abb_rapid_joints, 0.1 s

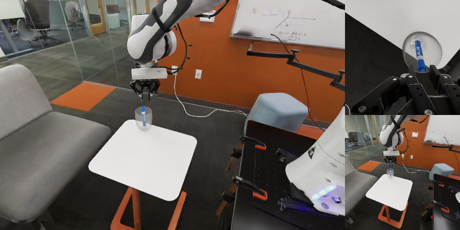R joints -3 41 -9 -96 8 138 35, 673 -123 187, 1 0 -100, 78 63 1, 28. Camera 309 429 593, 29 -74 -61, -91 -41 6
MoveAbsJ [-2.6,40.7,-8.7,-96.4,7.7,138.2,34.7], vmax, fine, tool0;
g_MoveTo 28.3;

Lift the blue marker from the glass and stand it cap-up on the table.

MoveAbsJ [-2.4,43.5,-8.8,-92.2,8.1,135.9,37.0], vmax, fine, tool0;
g_MoveTo 28.1;
